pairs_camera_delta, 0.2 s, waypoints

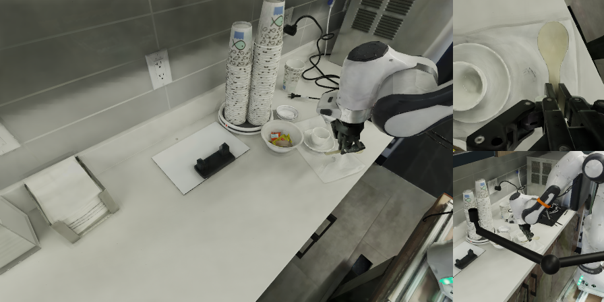R 376 -5 728, 25 58 78, 28 72 -63, 10. Camera 620, 3 -67 -75

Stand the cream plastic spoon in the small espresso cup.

position x=-19 y=-49 z=-10 rotation rx=-6.7 ry=-16.4 rz=+12.8 grip=-10
